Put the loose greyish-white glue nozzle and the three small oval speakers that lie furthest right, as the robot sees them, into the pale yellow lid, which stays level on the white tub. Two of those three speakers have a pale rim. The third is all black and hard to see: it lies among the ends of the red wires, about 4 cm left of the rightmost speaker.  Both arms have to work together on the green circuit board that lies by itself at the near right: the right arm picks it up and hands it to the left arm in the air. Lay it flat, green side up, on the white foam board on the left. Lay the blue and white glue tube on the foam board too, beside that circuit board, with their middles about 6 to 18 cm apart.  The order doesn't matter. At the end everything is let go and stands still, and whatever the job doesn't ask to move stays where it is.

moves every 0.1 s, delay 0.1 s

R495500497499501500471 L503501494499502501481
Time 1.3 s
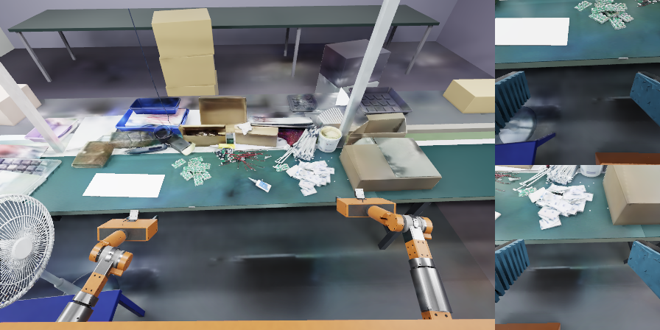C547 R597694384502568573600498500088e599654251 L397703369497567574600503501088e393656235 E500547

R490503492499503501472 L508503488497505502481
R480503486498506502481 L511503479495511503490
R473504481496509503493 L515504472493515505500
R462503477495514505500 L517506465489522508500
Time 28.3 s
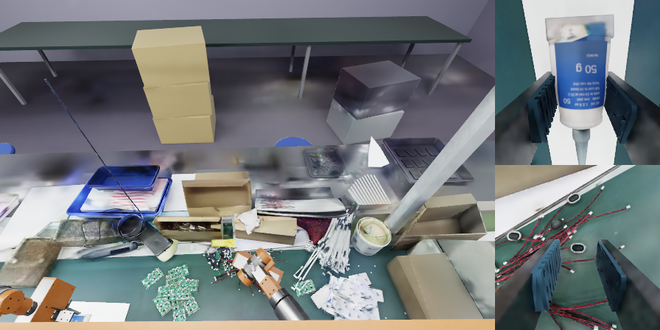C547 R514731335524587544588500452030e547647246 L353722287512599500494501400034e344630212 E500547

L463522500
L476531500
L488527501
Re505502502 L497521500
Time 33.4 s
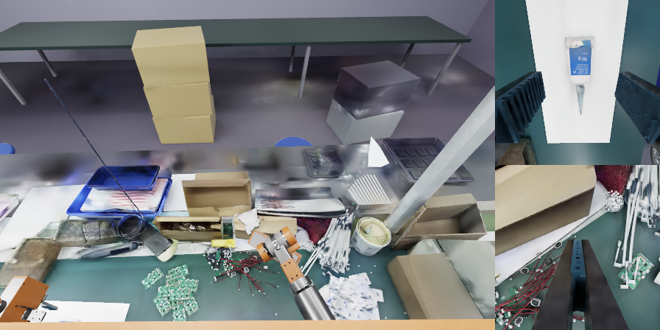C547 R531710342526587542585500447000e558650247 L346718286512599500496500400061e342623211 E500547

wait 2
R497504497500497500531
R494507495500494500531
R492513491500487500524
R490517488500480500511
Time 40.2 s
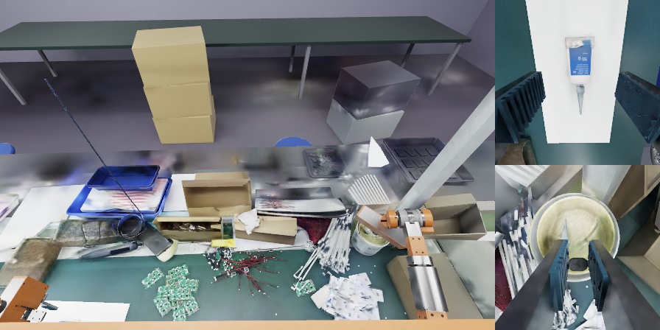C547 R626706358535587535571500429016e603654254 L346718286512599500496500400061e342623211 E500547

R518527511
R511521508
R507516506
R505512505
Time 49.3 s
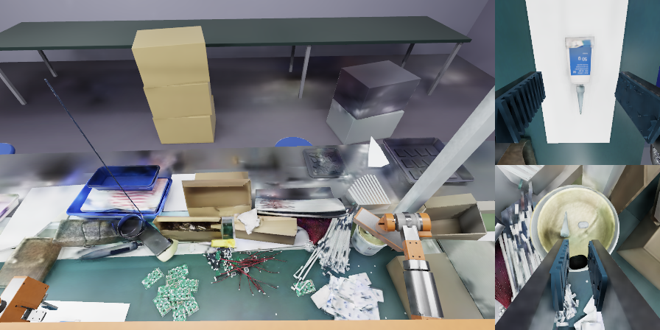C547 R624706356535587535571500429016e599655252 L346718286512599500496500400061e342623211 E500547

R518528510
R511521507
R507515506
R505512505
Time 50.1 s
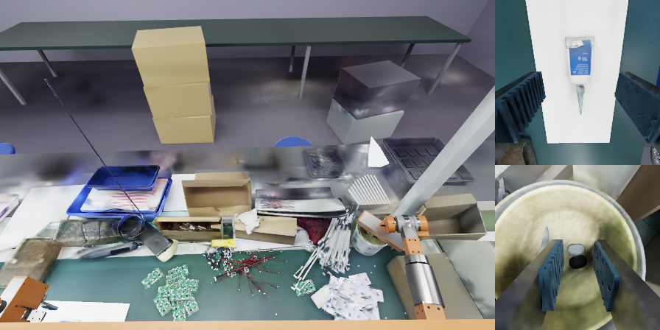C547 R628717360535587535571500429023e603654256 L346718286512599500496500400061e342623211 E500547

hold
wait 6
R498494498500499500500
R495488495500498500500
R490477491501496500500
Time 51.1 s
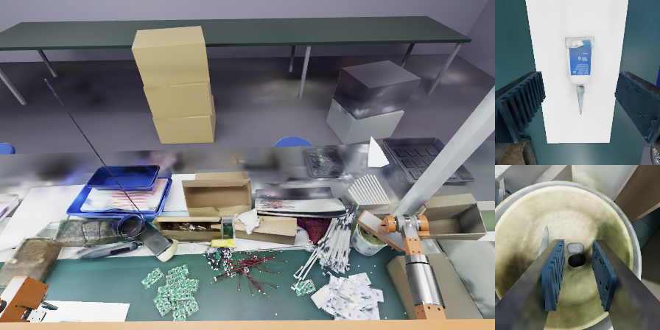C547 R628715359535587535571500430023e603654254 L346718286512599500496500400061e342623211 E500547

R484469487500494500500
R472469485500492500508
R462471485501490500508
R449485487500487500500
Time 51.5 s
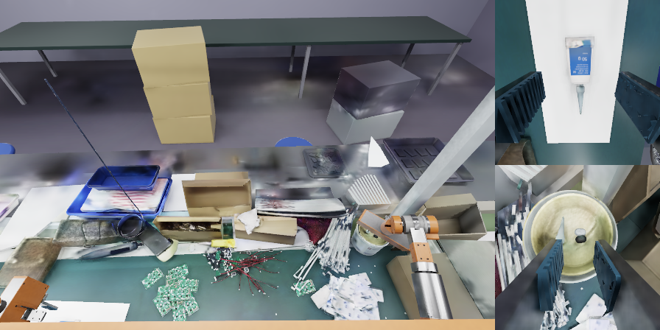C547 R618702353531587539579500438031e601655248 L346718286512599500496500400061e342623211 E500547

R439498489500485500500
R434507490500484500500
R434510490500483500500
R433510491500482500500
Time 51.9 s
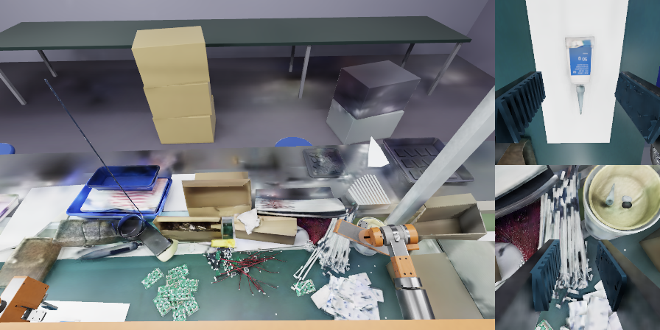C547 R591703349521587545591500458031e595656242 L346718286512599500496500400061e342623211 E500547

R433510491499482500500
R433510491499483500500
R433510492500483500500
R433510492500484501500
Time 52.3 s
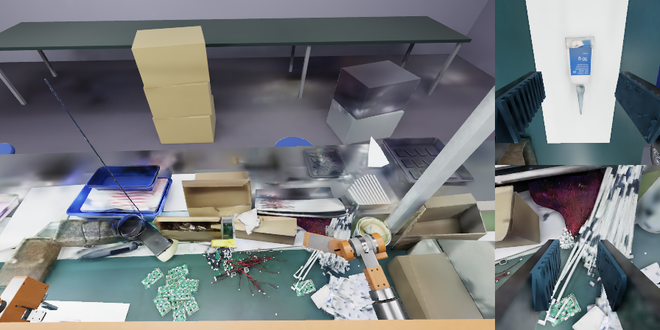C547 R563706346509587549599500483031e588656239 L346718286512599500496500400061e342623211 E500547

R433510491500485500500e474498497
R436513494500488500500e471497501
R437516496500490501500
R452527504499493500500
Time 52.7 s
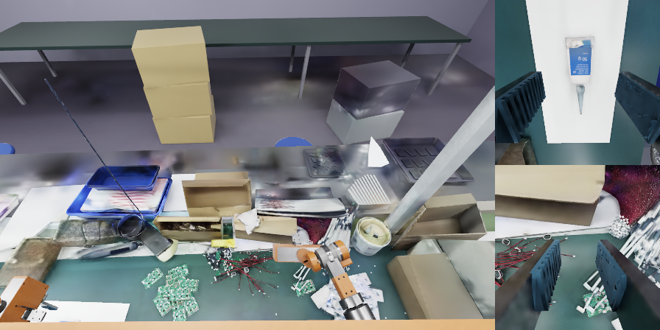C547 R536713342499587550600500502031e578656240 L346718286512599500496500400061e342623211 E500547

R465535513499496500500
R481536518
R491535519
R497525515
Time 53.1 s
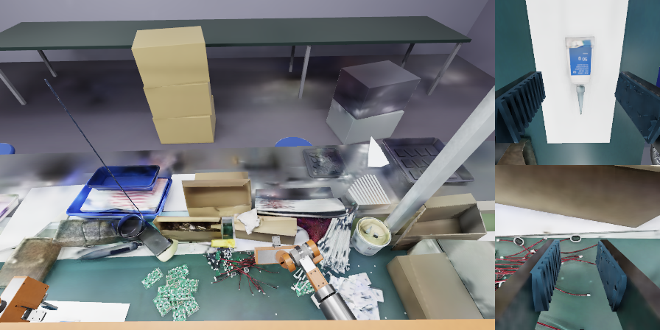C547 R526728349497587549600500505031e573654247 L346718286512599500496500400061e342623211 E500547

R499516510
R501508504
hold
hold
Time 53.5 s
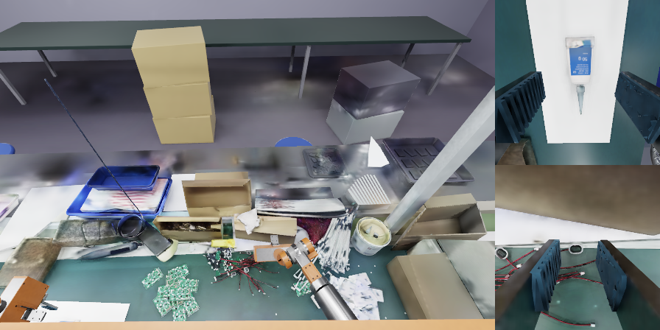C547 R526732352497587549600500505031e572653251 L346718286512599500496500400061e342623211 E500547

hold
R499507503
R499514506500498500500
R499516507
R500515508
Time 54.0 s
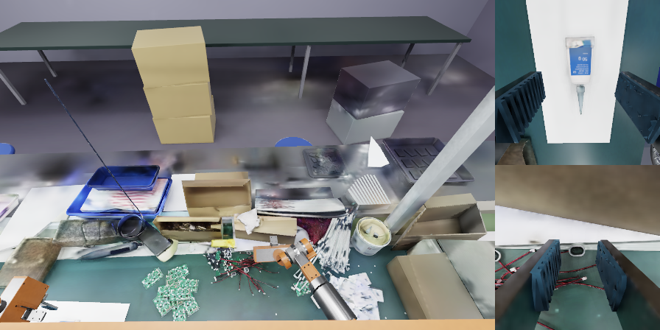C547 R525736353497587549600500507031e572653253 L346718286512599500496500400061e342623211 E500547

R500509505
R499504503
R499503502
R500502501
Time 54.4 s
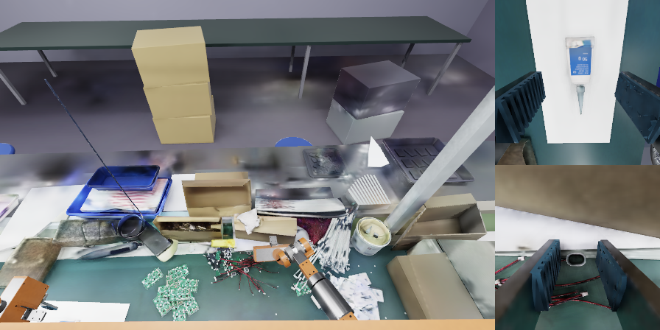C547 R525739355497587549600500507031e571652256 L346718286512599500496500400061e342623211 E500547

hold
hold
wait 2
R500501500500500500469
R500501500500500500469
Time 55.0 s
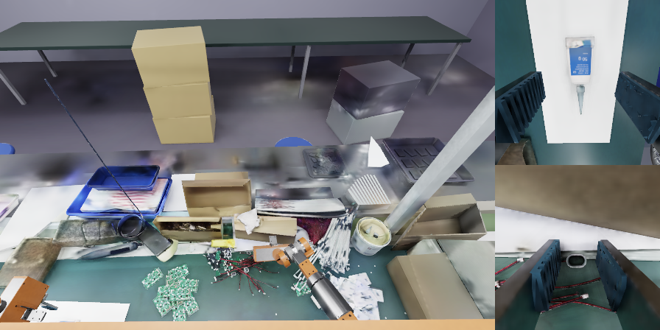C547 R525739355497587549600500507021e571652256 L346718286512599500496500400061e342623211 E500547

R500500500500500500479
R500500500500500500484
R500500500500500500484
R500500500500500500484
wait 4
R500493498500501500490
R499486496
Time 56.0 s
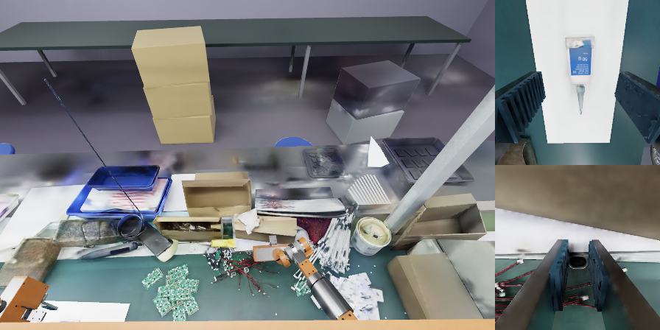C547 R526739355497587549600499507016e571652255 L346718286512599500496500400061e342623211 E500547

R498475493501504500490
R499466490501506500490
R503455486500508501490
R509448485500510501490
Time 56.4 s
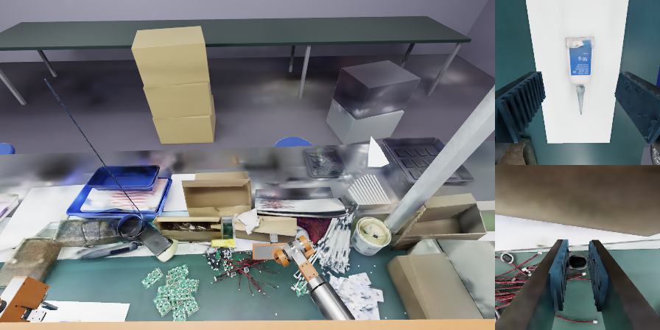C547 R526724351501587549600499498016e570653249 L346718286512599500496500400061e342623211 E500547

R524454488500511500490
R536463492500512500490
R552476497500514500490
R562485500501516500490
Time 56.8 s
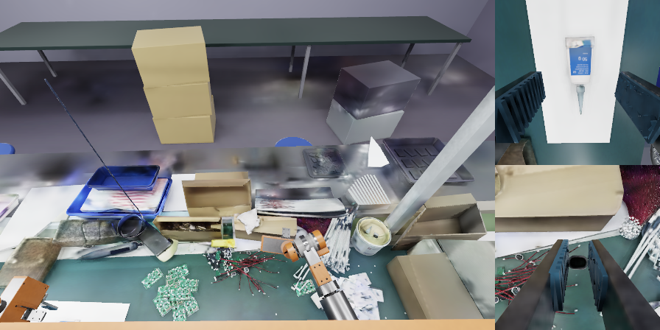C547 R540707347510587548598500480016e570654243 L346718286512599500496500400061e342623211 E500547

R567491501501517500490
R567492502500517500490
R568492503500517500490
R567492503500517500490
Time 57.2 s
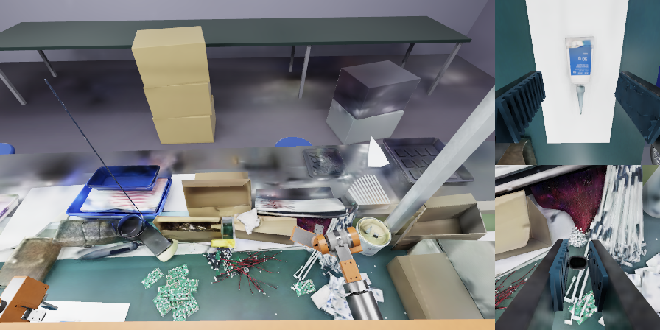C547 R569704348522587544590500456016e578655243 L346718286512599500496500400061e342623211 E500547

R568493502500516500490
R567492503500515500490
R568492503500514499490e517500509
R567492503500513500490e518500510
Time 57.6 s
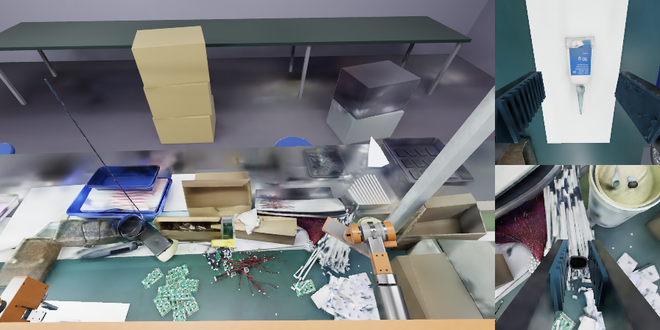C547 R597702349531587538578500437016e586656245 L346718286512599500496500400061e342623211 E500547

R561502505500510500490
R555510509501507499490
R542522511500503500490
R532531513
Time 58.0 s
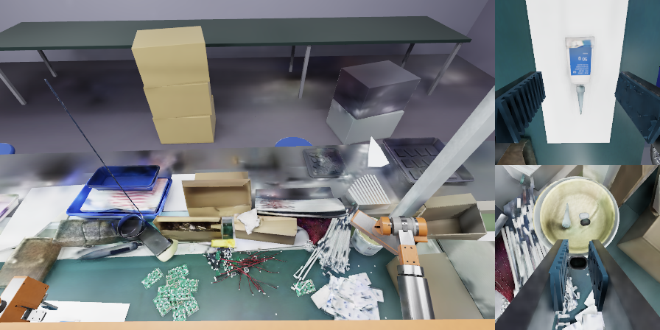C547 R619705353535587535570500429016e593655249 L346718286512599500496500400061e342623211 E500547

R520529511
R512523508
R507516506
R505512504
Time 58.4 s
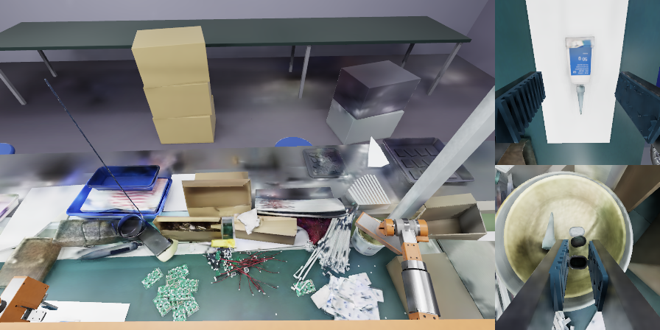C547 R625716357535587535571500430016e598655252 L346718286512599500496500400061e342623211 E500547

R503506503500500500514
R501502501500500500508
hold
hold
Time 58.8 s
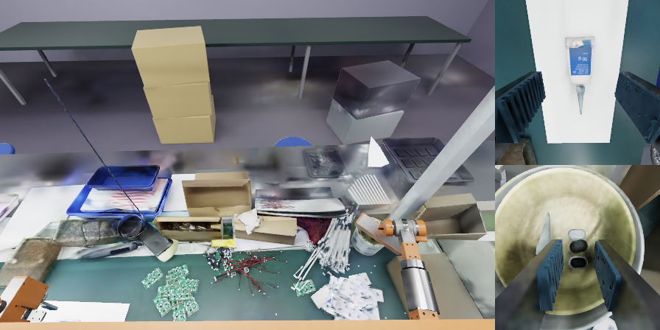C547 R626717358535587535571500430024e598654253 L346718286512599500496500400061e342623211 E500547

hold
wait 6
R497494497 L507499501
R495488495 L514498502
R490477491 L526496504501498498500
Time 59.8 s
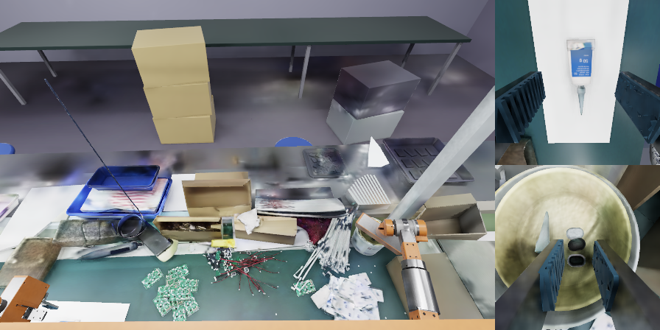C547 R626714357535587535570500429024e597655252 L348717286512599500497500400061e343624211 E500547

R485469486 L537495505501497497500
R480472486 L549494506501496496500
R479478486 L558492508501495494500
R480487488499495500530 L564492509502495493500
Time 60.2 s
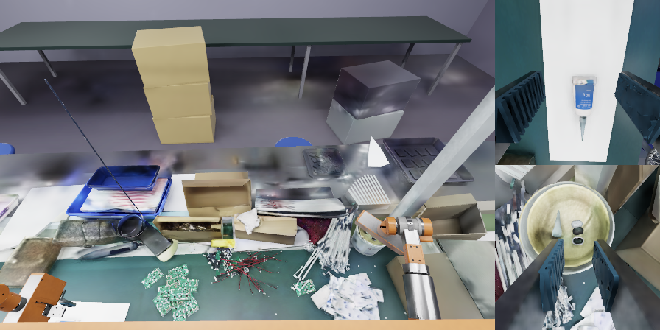C547 R618703351535587535570500429024e595655248 L368715289518598502503501400061e350630210 E500547

R482493491498490500530 L566491510502494493500
R479496489496482500521 L566491509502493491500
R476498487495475501508 L566491511503492491500e527520501
R475502487494470501500 L566491510502492491500e530519500
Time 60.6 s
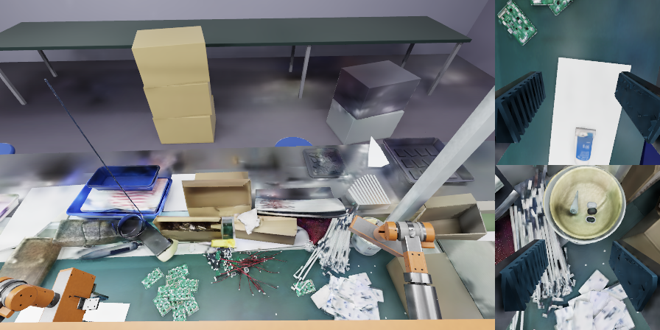C547 R608701346524589538586498450054e598656243 L395711293529596507514503401061e361639210 E500547

R475504487493466500500 L567491509502492491500
R476505487493465500500 L567490509503492490500
R477506487493465500500 L568490509502492490500
R475506487493465500500 L567491509502492490500
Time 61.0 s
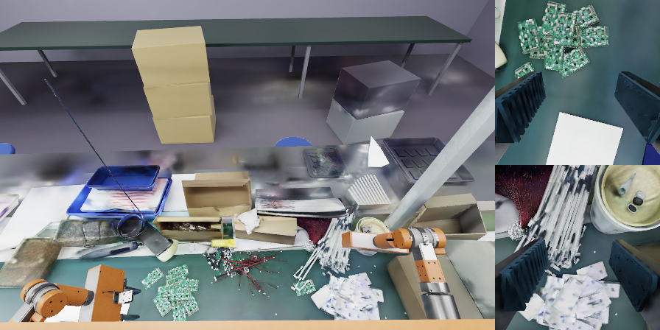C547 R596703340503593536600496501054e609655241 L423708297539591515527504404061e378647210 E500547

R475506487493465501500 L567490510503492490500
R469507485493466500500 L567490509502491491500
R464508483494467499500 L568490508502492491500e547509496
R463508483495466496500 L568490508502493491500e545506497
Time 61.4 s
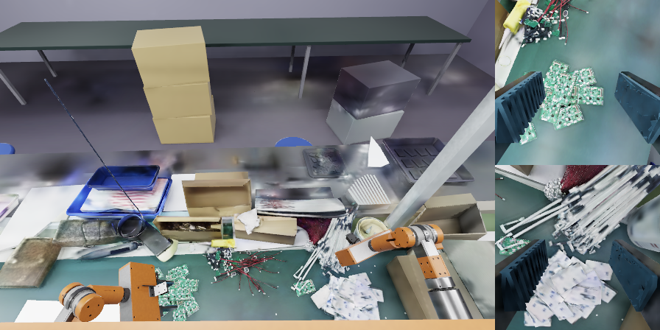C547 R582706333487596524586499551054e617653244 L451703303549584525539504408061e399652209 E500547

R466507484496465493500 L565491508501493492500
R470506487497465493500 L567490508501494492500
R473505489497465493500 L567490508502494493500
R474505489497465493500 L564496509501495494500
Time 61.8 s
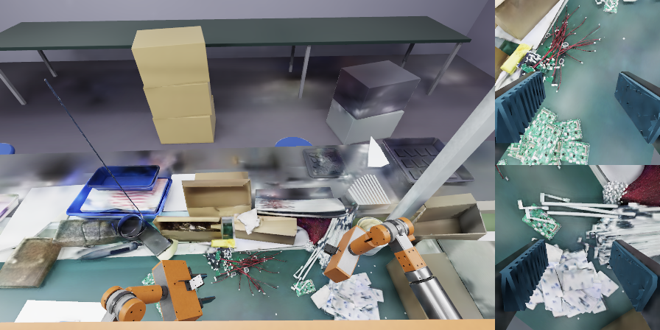C547 R570709327488599512549495587054e617652252 L478699307554577532548503412061e419653208 E500547

R475505490498464493500 L563501509500496495500e543495505
R475507489497465493500 L551508510500498497500
R475509489497466493500 L541512508
R477511491498472494500 L526511507
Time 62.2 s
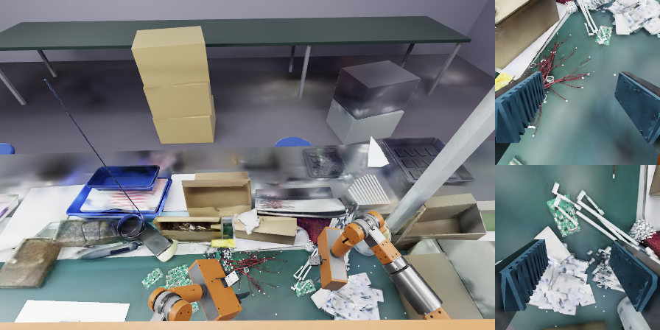C547 R560712321495600503498497600054e615651261 L500703310557575534551500414061e434652210 E500547

R480513492498477495500 L516509504
R483517493499486497500 L507504502
R485519494500493499500 L502501501
R488527494499497500500
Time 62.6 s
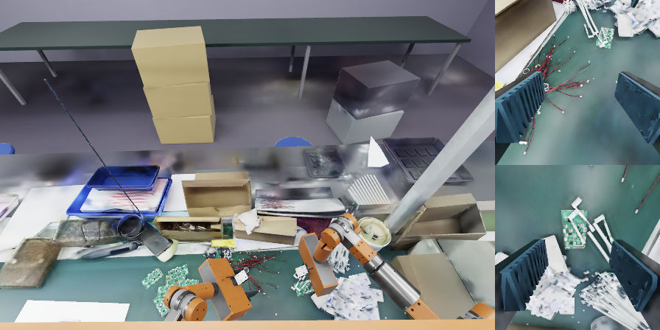C547 R552719319500600501475499597054e610651265 L503705312557575534551500414061e437651212 E500547

R490533495
R494527495
R498519497
R500509499
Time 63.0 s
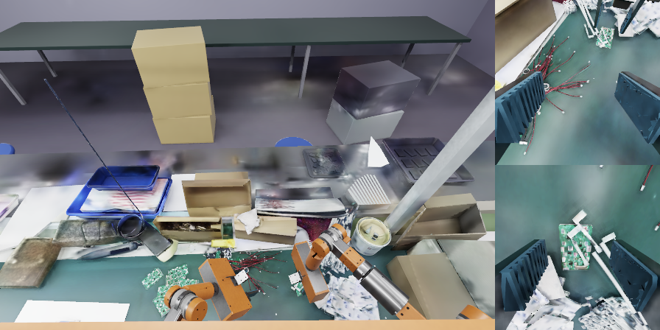C547 R549730318499600500475499597054e607652264 L503705312557575534551500414061e437651212 E500547

R500503499
hold
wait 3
R500505500
R500509500
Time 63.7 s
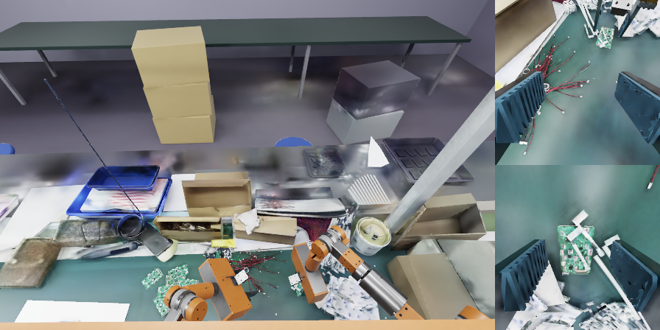C547 R549731318499600500474499597054e607652264 L503705312557575534551500414061e437651212 E500547

R501515499
R501519498
R501516497
R500511498
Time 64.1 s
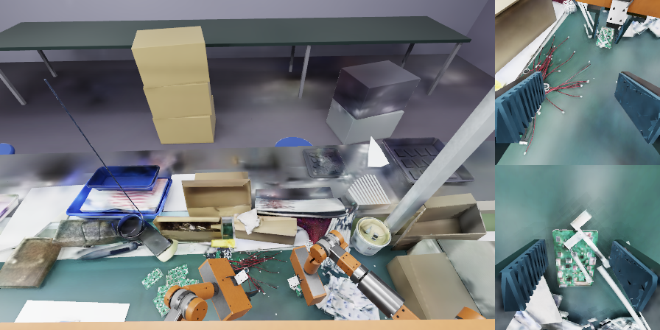C547 R550738317499600500474500597054e606652263 L503705312557575534551500414061e437651212 E500547

R500507500
R500505500
R500504500
R500503500
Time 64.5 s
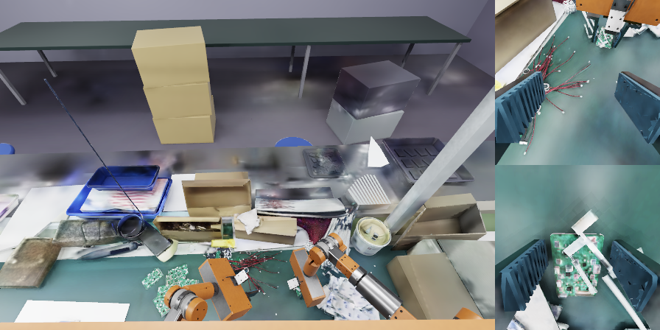C547 R550740317499600500475500597054e605653263 L503705312557575534551500414061e437651212 E500547

hold
hold
hold
hold
R500500500500501500460
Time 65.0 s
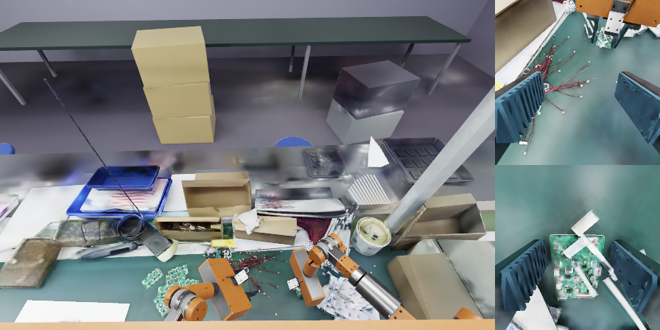C547 R550740317499600500474500597054e605653263 L503705312557575534551500414061e437651212 E500547

R500500500500501500460
R500500500500500500460
R500500500500500500460
R500500500500500500460
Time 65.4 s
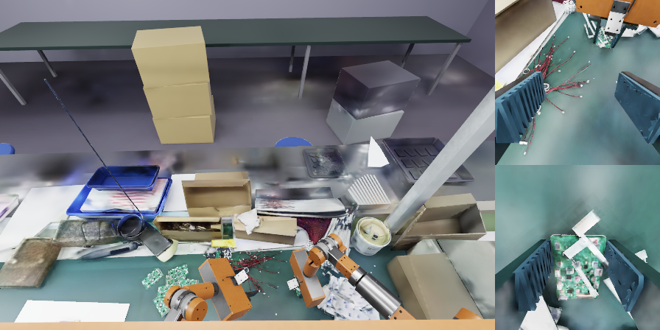C547 R550740317500600500474500597044e605653262 L503705312557575534551500414061e437651212 E500547

R500500500500500500460
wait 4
R500493500
R500486500
R499476501
R498469501
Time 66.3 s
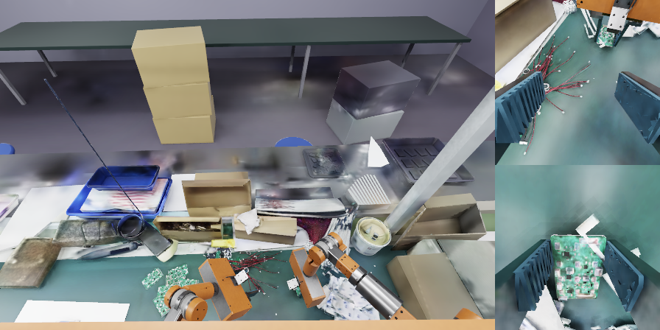C547 R549735316500600499474501597044e605652263 L503705312557575534551500414061e437651212 E500547

R496476502501501500490
R494485502501502500490
R494491500500509500490
R496494501500515500490
